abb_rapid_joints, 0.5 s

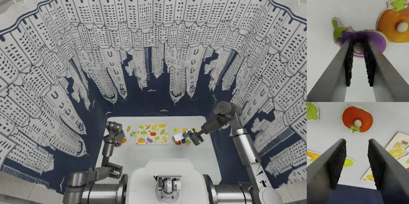R joints 12 98 -53 -98 -116 -35 104, 491 -156 79, 32 12 -94, -35 94 0, 26. L joints -110 -96 106 -107 1 128 -46, 457 378 32, 0 0 -100, 50 -87 0, 12. Camera -114 46 1277, 65 1 -76, 1 -100 -1
T_ROB_R: MoveAbsJ [11.9,98.0,-53.1,-98.2,-115.7,-35.0,104.1], vmax, fine, tool0;
T_ROB_R: g_MoveTo 25.7;
T_ROB_L: MoveAbsJ [-110.2,-96.3,105.6,-106.8,0.6,128.1,-46.3], vmax, fine, tool0;
T_ROB_L: g_MoveTo 12.3;

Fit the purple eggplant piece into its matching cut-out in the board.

T_ROB_R: MoveAbsJ [11.6,97.7,-53.3,-98.3,-116.3,-35.0,104.3], vmax, fine, tool0;
T_ROB_R: g_MoveTo 25.9;
T_ROB_L: MoveAbsJ [-111.0,-95.8,105.8,-107.8,-0.7,129.4,-47.1], vmax, fine, tool0;
T_ROB_L: g_MoveTo 6.9;
